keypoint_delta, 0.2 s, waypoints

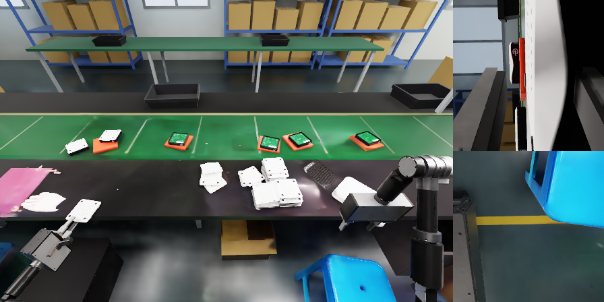R 426 623 313, 1 100 0, 100 -1 -1, 82. L -638 762 409, 16 5 99, -1 100 -5, 24. Base. Head 0 42. Camera 771, 0 67 74, 100 0 0

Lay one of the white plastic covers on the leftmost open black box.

R500500500500500500500500500 L500501506501504500501495501 B500500500 E500499
